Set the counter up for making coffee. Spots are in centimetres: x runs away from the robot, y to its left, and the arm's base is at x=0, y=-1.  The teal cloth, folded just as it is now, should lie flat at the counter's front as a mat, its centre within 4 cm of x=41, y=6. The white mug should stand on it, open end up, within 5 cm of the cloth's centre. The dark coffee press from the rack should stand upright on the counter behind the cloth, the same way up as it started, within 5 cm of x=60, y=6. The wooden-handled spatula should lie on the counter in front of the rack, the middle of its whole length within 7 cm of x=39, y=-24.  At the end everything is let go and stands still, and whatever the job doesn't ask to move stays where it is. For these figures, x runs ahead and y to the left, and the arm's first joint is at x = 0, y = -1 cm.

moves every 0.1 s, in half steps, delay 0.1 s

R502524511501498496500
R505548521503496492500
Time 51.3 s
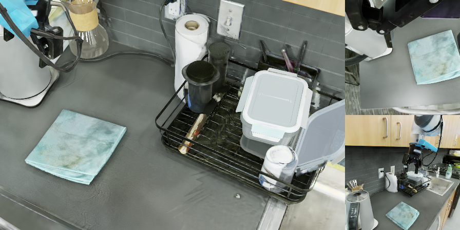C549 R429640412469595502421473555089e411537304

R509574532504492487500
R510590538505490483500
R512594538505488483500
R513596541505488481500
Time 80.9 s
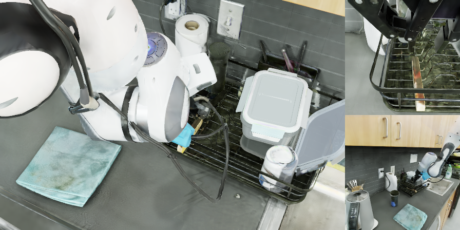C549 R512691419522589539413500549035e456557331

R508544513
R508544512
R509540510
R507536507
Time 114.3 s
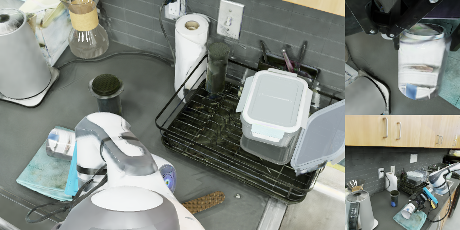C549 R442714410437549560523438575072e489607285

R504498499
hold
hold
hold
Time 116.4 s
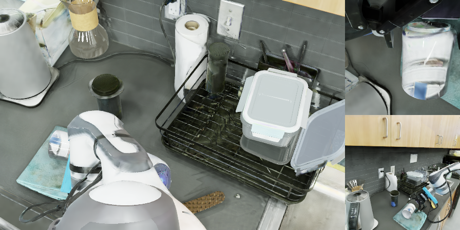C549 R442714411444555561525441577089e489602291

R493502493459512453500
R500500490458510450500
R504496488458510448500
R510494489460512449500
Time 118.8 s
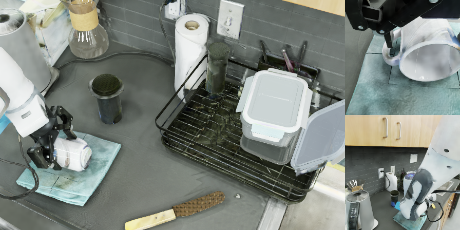C549 R437717406533594499526492596090e366571354

R512494522
R504494523
R499496520
R496498512
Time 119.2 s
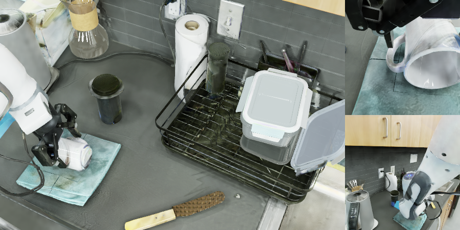C549 R439716408534594498525493596090e365572354

R497500506
hold
hold
hold
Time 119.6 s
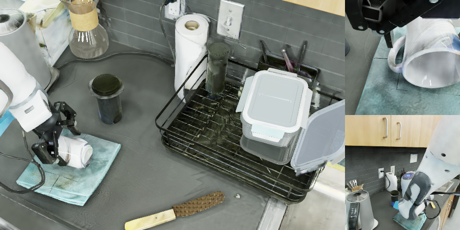C549 R439717409535594498524493597090e365573354

hold
hold
hold
R500500500502502500460
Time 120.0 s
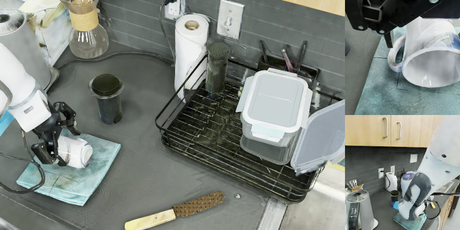C549 R439717409535594498524493597090e364573354

R500500500502502500460
R500500500502500500460
R500500500500500500460
R500500500500500500460
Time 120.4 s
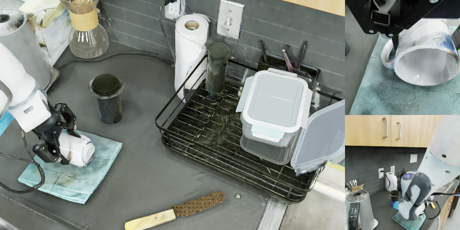C549 R439717409535594498525493597073e364573354

R500500500500500500460
R500500500500500500460
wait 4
R500492502505500509490
R500486502507500519490
R498474502511502532490
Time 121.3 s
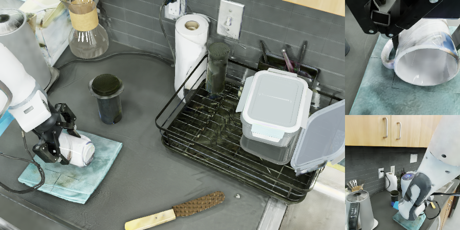C549 R439717409534594498525493597073e367571355

R496462501515502545490
R491454503519502554490
R486446502523502559490
R480446501524500561490
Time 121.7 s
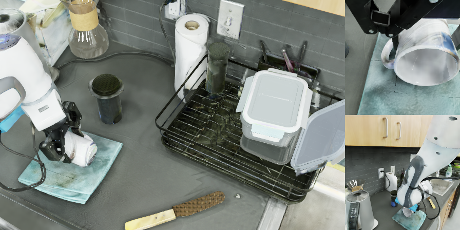C549 R441714409515599502529494595073e382563356

R474448498524500561490
R468458497524500561490
R466464496525500559490
R468472497525500557490
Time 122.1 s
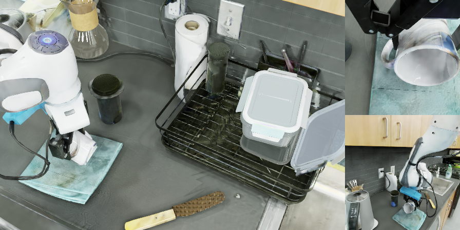C549 R440710408487599510534495594073e401555354

R470474499525500555490
R473476502526500553490
R477478506526500551490
R480478509526502551490
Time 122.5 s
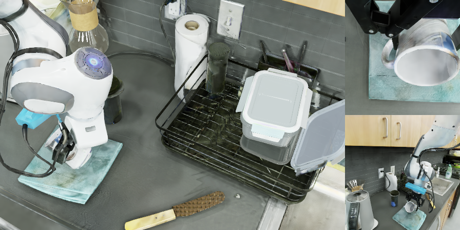C549 R437709406461590519536496593073e411553353

R484482510524502551490
R486488510524504551490
R490494509522504550490
R490502509522504550490e574550545
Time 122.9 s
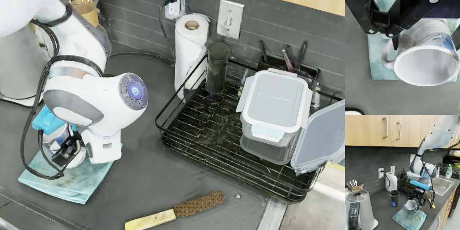C549 R435706405439575528539497592073e420556355

R492506511520504548490e579562550
R492514513522504550490
R493520515522504550490
R495528517517504541490
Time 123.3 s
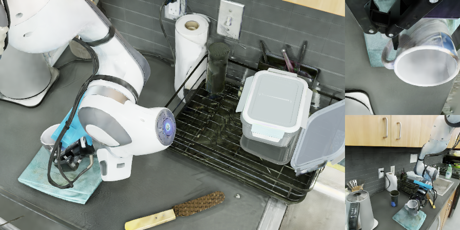C549 R434706404423555534540500591073e430564361

R497534518515504531490
R497530520513502520490
R494524521511502516490
R494516521510502516490
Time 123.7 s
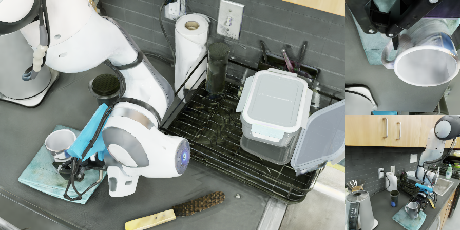C549 R434711404418544536541502591073e438573367

R495514519510504516490
R497512518512504514490
R497506516510504512490
R498504514509504508490
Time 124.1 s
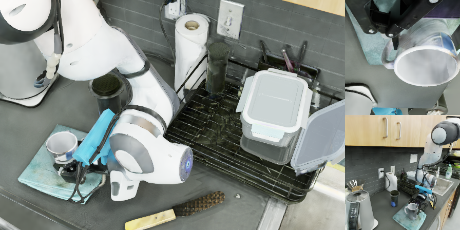C549 R434713404415538537541502591073e440578369

R497504516507504505490
R497502516506504503490
R495502515506504501490
R496502513506504501490
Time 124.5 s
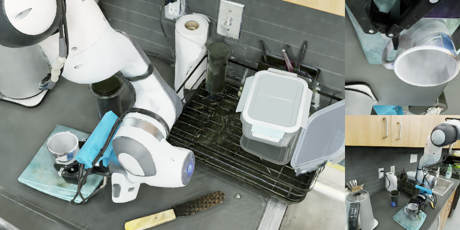C549 R434713404415537537541502591073e441579369

R498502512506504501490
R499504508
R501502504
hold
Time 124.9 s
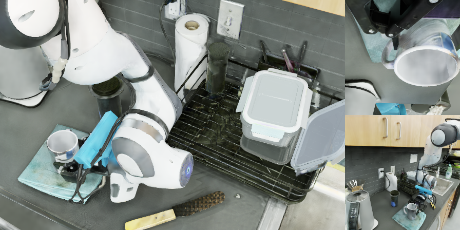C549 R433713406415535540542500591073e442580369

hold
hold
R500502500500500500516
R500502500500500500516
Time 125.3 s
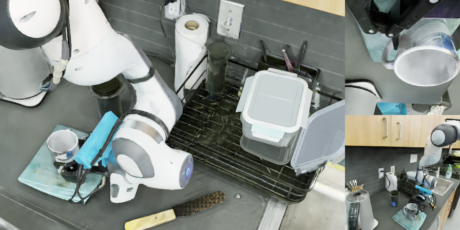C549 R433713406415535540543500590073e442580369

R500502500500500500516
R500500498498498500510
R499500494
R499498494
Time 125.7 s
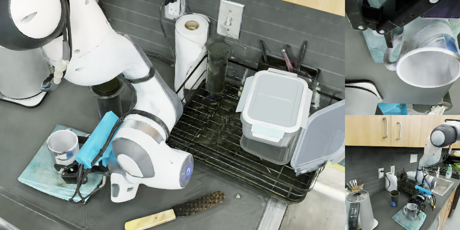C549 R434714407416535540543500590089e442580370

R497498493
R497498493
R497498493
R497498493
R497498493
R497498493
R512484488
R527468482
R546440477
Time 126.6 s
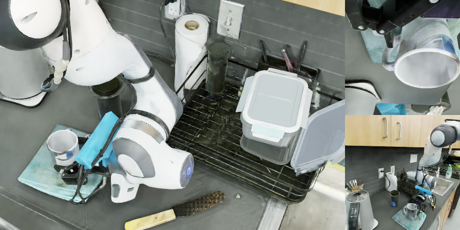C549 R434714405415536539541500591089e443579369

R561412476
R562386480
R558370481
R545362483
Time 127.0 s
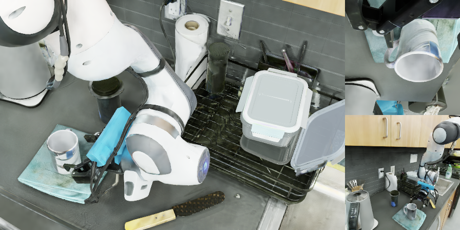C549 R444702401415536537540501592089e443573364

R537358484
R520394489
R507432493
R495464495
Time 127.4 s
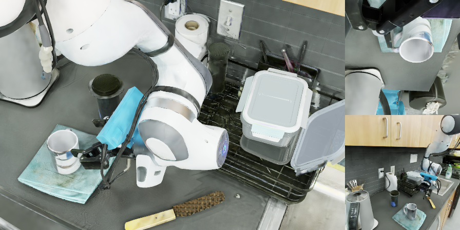C549 R449687400415536538541500591089e442564357

R490484496
R492490497
R496490499
R498490502
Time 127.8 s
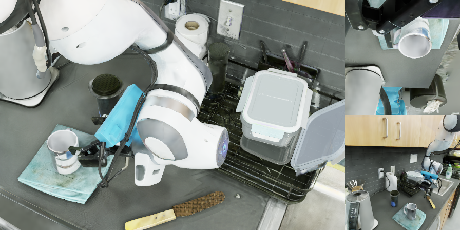C549 R448686399415536539542501591089e441562355

R500490502
R500492502
R500496502
hold
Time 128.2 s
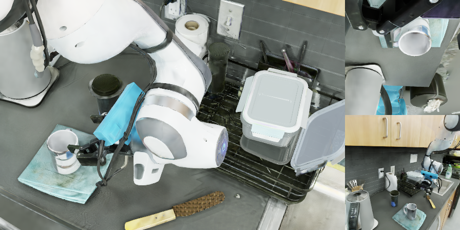C549 R448685399415535539542501591089e441562355

hold
R502504498
R502504498
R502504500
R502504500
R502504500
R502504500
R502504500
R502504500
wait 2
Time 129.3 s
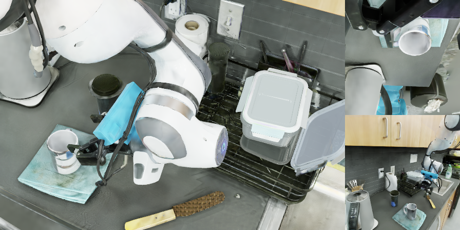C549 R448684399415536539542501591089e441561354

hold
hold
hold
hold
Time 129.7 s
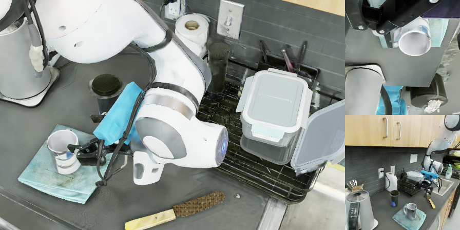C549 R448685399415536539542501591089e441561354

hold
hold
hold
hold
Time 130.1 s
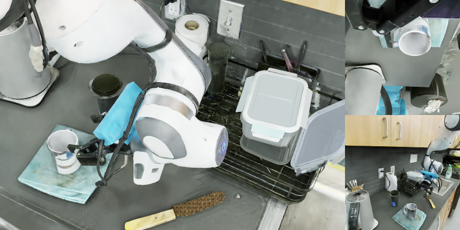C549 R448685399415536539542501591089e441561354

hold
hold
hold
hold
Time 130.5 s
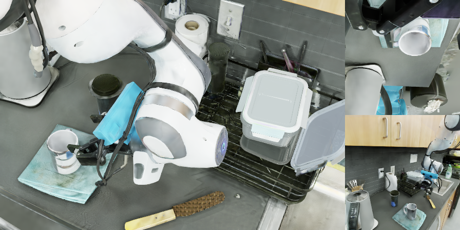C549 R448685399415536539542501591089e441561354

done
